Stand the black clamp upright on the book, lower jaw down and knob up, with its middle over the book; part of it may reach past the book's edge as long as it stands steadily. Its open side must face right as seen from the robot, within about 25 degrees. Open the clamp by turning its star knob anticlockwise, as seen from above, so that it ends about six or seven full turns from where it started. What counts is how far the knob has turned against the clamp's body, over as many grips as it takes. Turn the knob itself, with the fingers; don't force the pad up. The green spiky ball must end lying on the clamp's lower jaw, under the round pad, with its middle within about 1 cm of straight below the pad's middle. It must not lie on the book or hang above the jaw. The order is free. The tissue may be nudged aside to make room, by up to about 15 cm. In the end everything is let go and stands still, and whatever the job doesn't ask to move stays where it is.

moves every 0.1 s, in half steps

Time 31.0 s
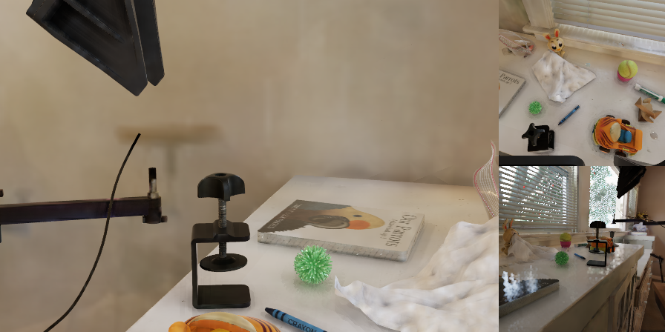C512 R483510372578563497495501400073

R505502511501504504500
R511504520504508507500
R524514545509518518500
R531532564512528530500
R529550571514536540500
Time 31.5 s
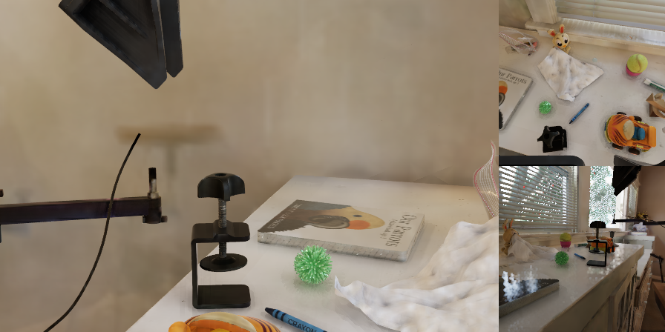C512 R486511381570571496490504401073

R521554567513542542500
R516550560512542540500
R516548560512540538500
R513546559510538537500
R513546559510536537500
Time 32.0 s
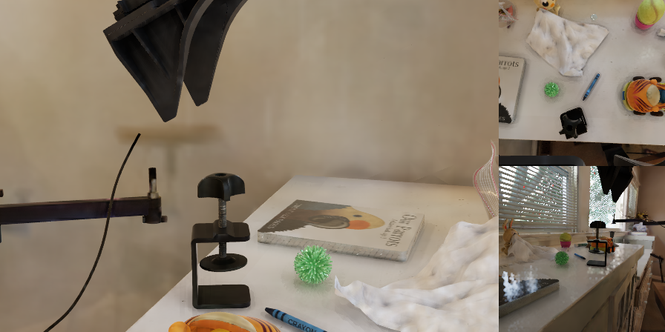C512 R488519393544589489468504405073

R511546559509534535500
R511546557509532533500
R495540545506526530500
R481536532504520530500
R480526520502512522500
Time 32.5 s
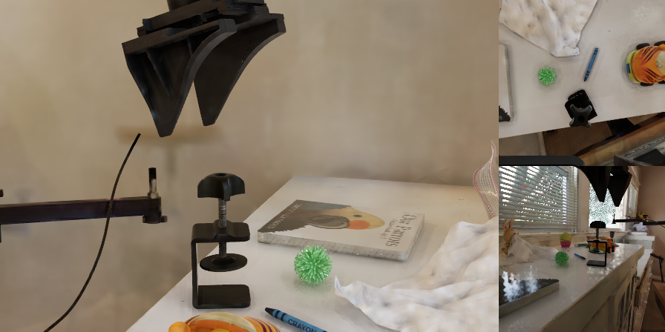C512 R487524399523596485453497412073

R494520516503506512500
R497518513502502508500
R495520512500500508500
R495520512500500508500
R495520512500500508500
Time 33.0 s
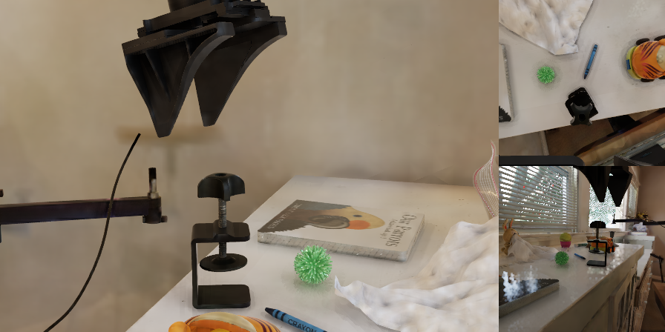C512 R487524400521597485451497413073

R496518509500500508500
R497512505
R499504502
hold
hold
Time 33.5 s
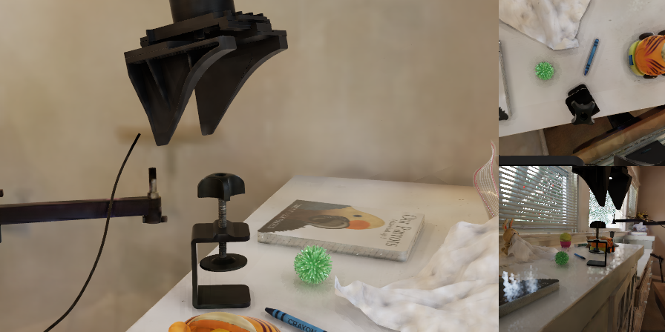C512 R486526401518597485451496413073

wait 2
R499506496
R500512494
R505530486499500504500
R505544478498502507500
R498542478498502509500
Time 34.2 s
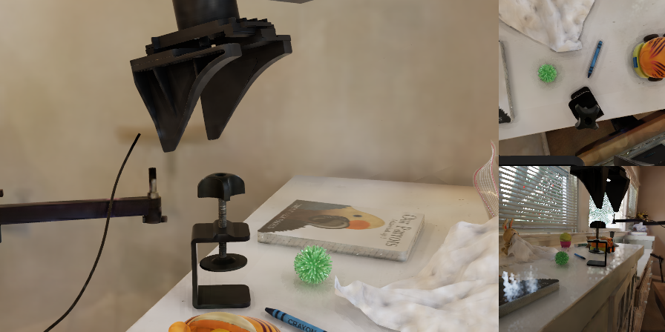C512 R488529402520597486451497413073

R502546475498502509500
R508544473498502507500
R508544473497500505500
R504542476498500507500
R500536477498500507500
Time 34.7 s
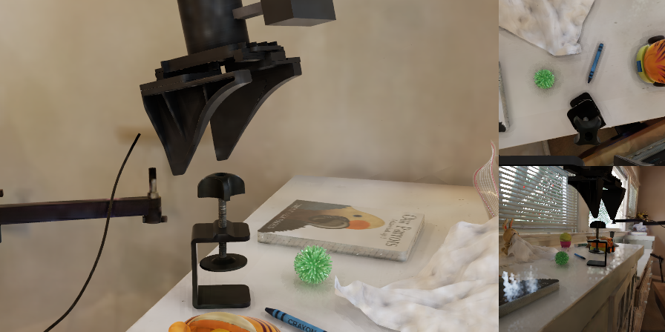C512 R490533400520597486450498413073

R503532479
R505530480499500502500
R508530481
R508530481499500502500
R503526481
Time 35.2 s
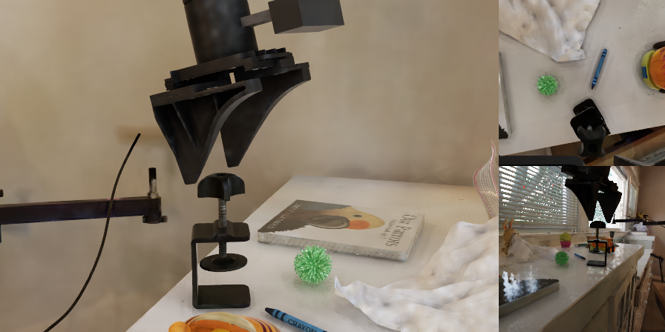C512 R493535400523597487450500413073

R499526480497500505500
R493524479498500507500
R493524481498500507500
R493522481498502507500
R495522481498502507500
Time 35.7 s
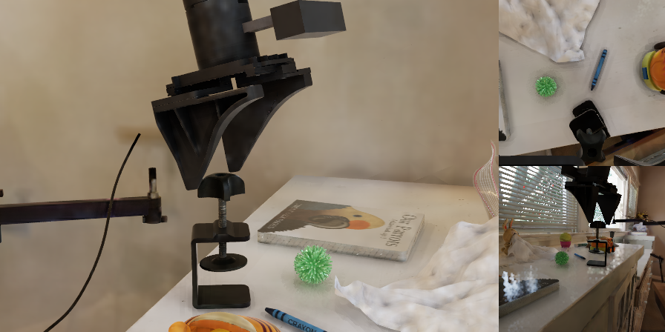C512 R493536399522597487450500414073

R496516485497500505500
R497510490
R498506499
hold
hold
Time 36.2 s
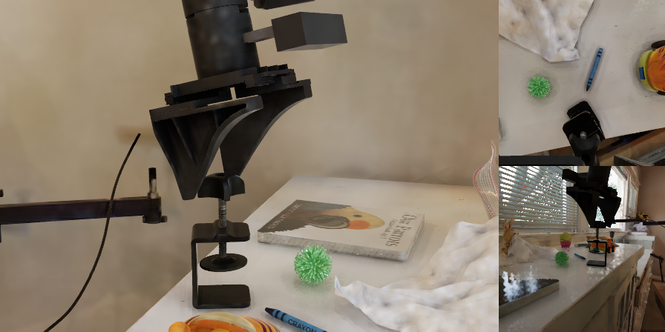C512 R493538398520597486450498413073

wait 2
R502500499
R503498497500498500500
R510498491501496502500
R515496488500494500500
R519490487
R519480493501494496500
R516476498502496493462
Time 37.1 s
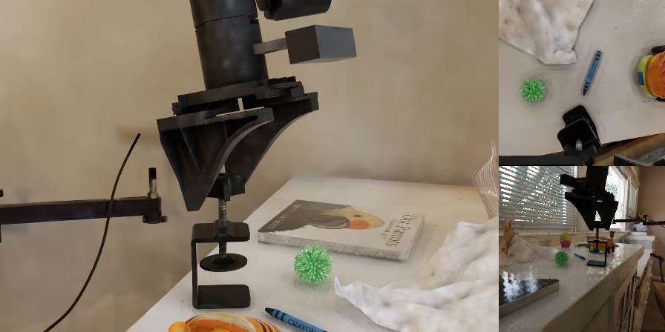C512 R494540396518597485453495412066

R513478501503496495462
R510482499503498495478
R510482499
R510482499
R510482499
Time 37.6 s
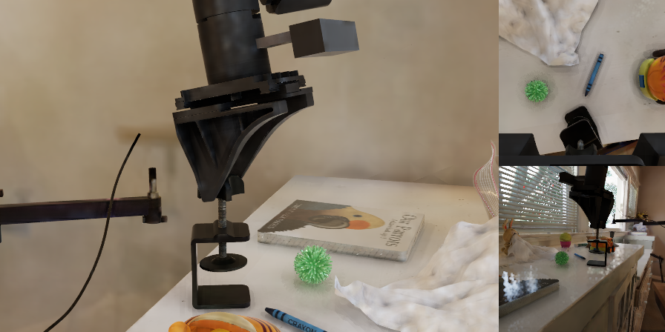C512 R495539396519597486454497411035

R506488500
R502496501
hold
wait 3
R498498501500488500500
R498498499501476502500
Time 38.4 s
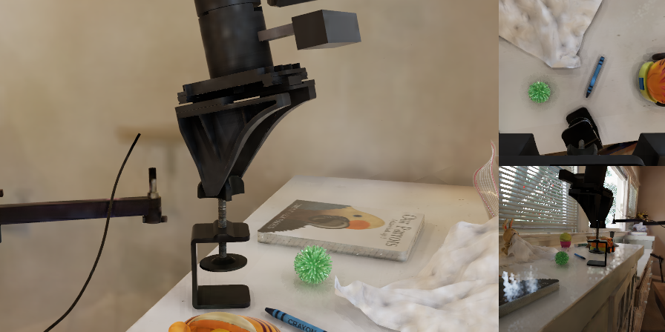C512 R495538396520597487456497410035

R498498499501446502500
R498498501501422502500
R501498502501404502500
R502498501500394500500
R507498502501390498500
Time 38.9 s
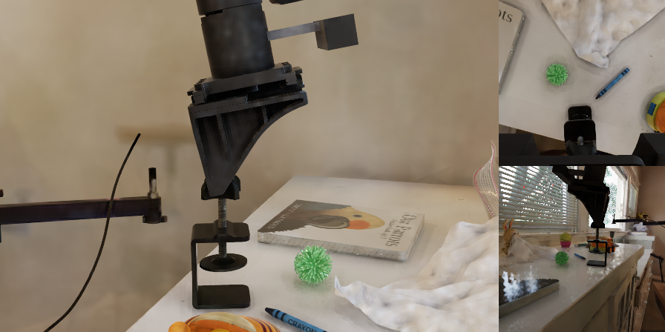C512 R494537396522598498503498400035

R507500502503388495500
R509500504503388495500
R509500504502386493500
R507500504502386493500
R507500502500386494500
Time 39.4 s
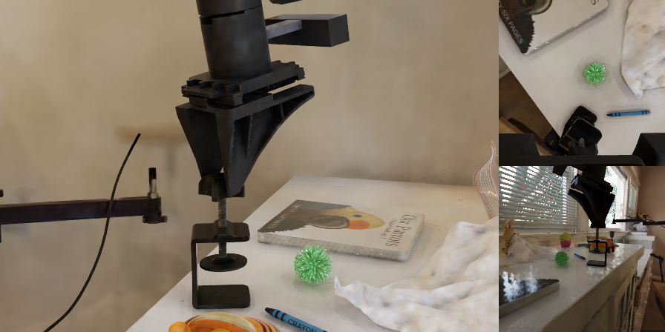C512 R494537397518597515565500424035

R507500502500386492500
R512502505501386489500
R512504505501386487500
R512504505499386488500
R507504504499396488500
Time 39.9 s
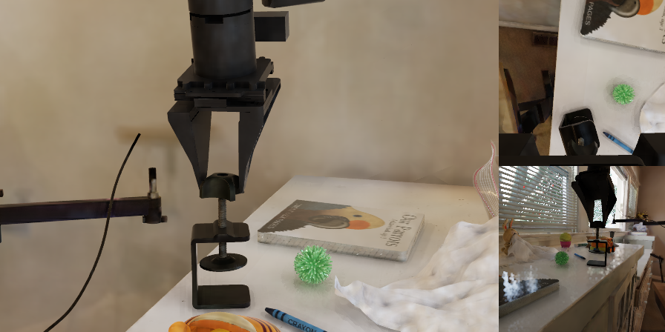C512 R493537396508596525598497483035

R505504505499406490500
R503502503498428494500
R497504503499446496500
R501502504499468496500
R501502504499480498500
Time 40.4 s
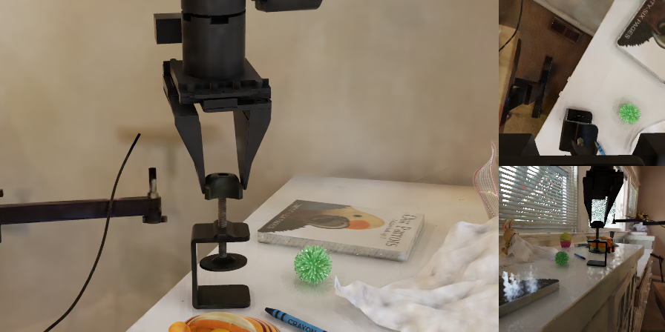C512 R493537396501596527598494520035

R499504502500490500537
R499504502500492500537
R496504501501514502522
R494504500502536506500
R489504499501582510500
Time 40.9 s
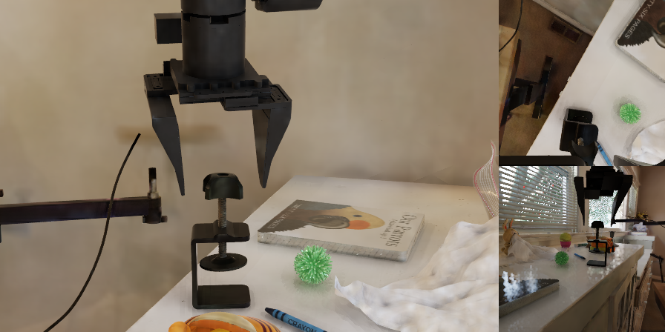C512 R493537396502596527599494515072

R485502500502620514500
R487502499500646515500
R487502497498660515500
R491502496497666513500
R495502495496670509500
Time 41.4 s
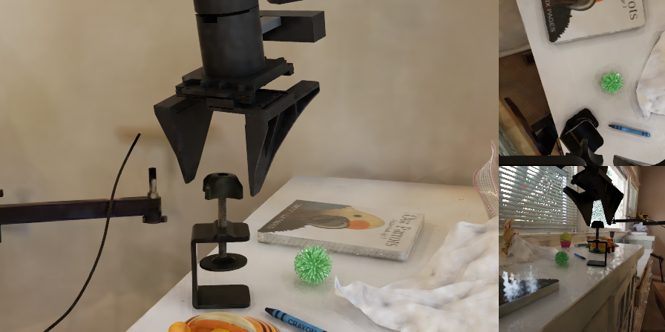C512 R493537397516597520576501435072

R499502496497672505500
R503502495497672503500
R505504497498674501500
R507504496497674497500
R511504495498674494500
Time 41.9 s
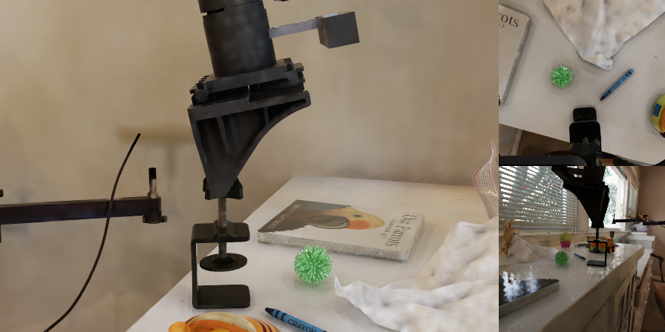C512 R495537397522598497485500401072

R511504495500674492500
R515504496501674489500
R517504495503674489500
R513504493501644489500
R510504491500616492500
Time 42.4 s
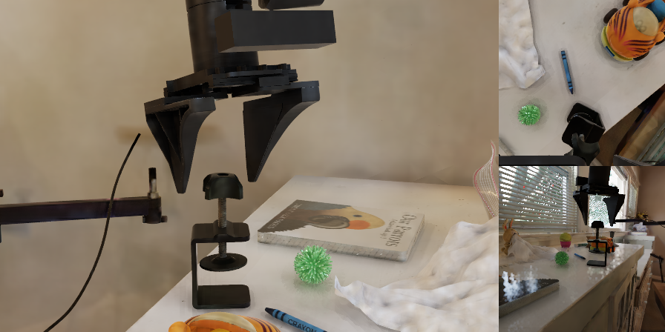C512 R494537396509598480410500457072

R508504492498574492464
R508502492497544495464
R506504492495524495479
R504504491495514497500
R502504491496508499500
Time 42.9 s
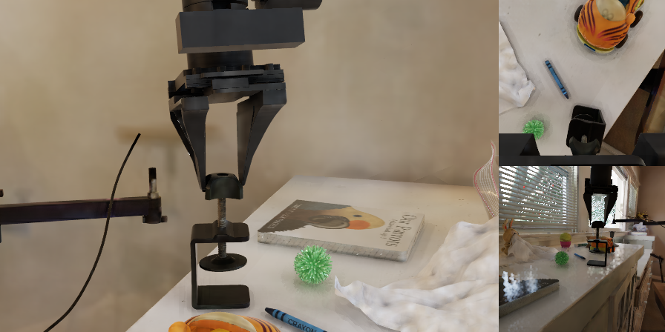C512 R495537396507598479402502479035

R500504492496506499500
R500504492496504499500
R498504494
R497504497
R496504499
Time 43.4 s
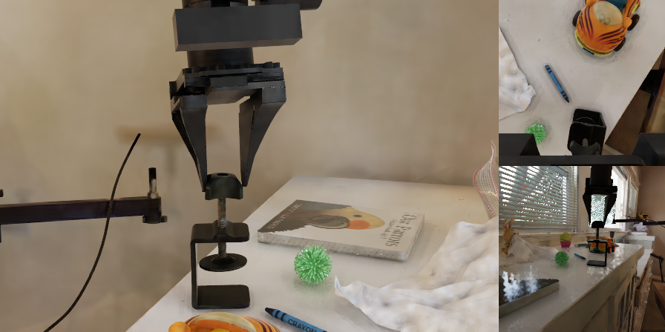C512 R495537395507597477402503482035

R496504499
hold
hold
hold
hold
R501496502
R501496502
R501496502
R501496502
R501496502
R501496502
R501496502
R501496502
R501496502
hold
R500496500
R501496502
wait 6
R499496498498488501500
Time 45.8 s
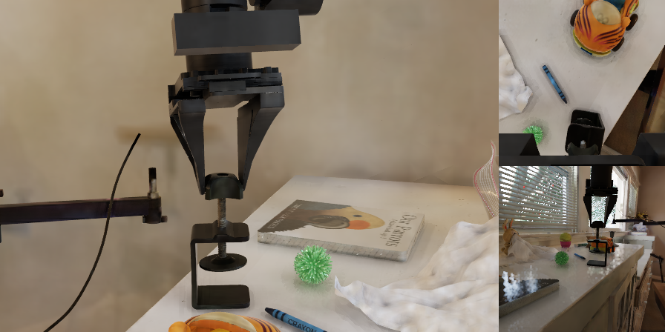C512 R495538395506597477402502481035

R498494499499476502500
R495494497497444505500
R494494500496420507500
R498494501495400505500
R498494501497392505500
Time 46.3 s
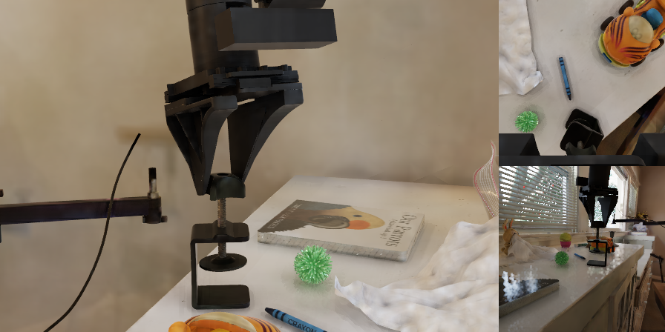C512 R495538395513597478416499446035

R498496501498386507500
R496494501498384507500
R497494503500384506500
R501496502501382504500
R503494503502382501500
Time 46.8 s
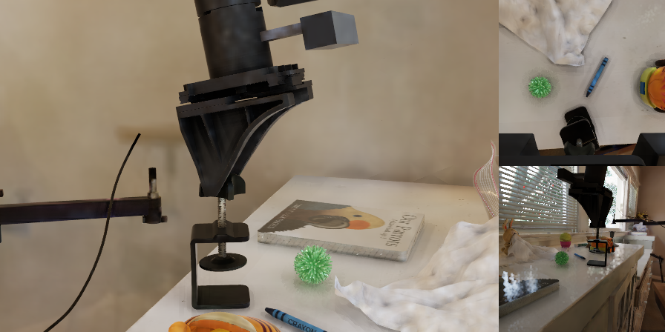C512 R495538395521597490470496405035

R503496503502382501500
R503496503502382499500
R505496505503382497500
R508496506503382497500
R508496506503382495500
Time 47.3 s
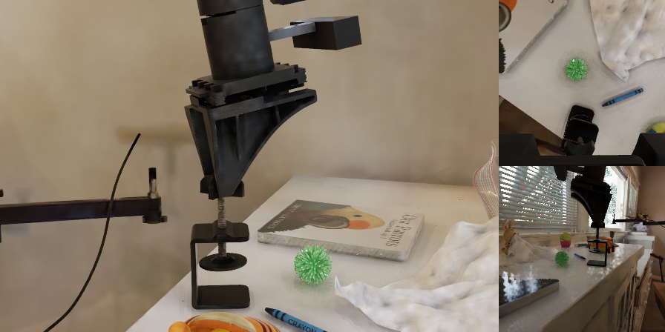C512 R494537396521598507539498408035

R510496506504382493500
R510496506504382493500
R508496506502382493500
R510496508502382491500
R514498507503382487500
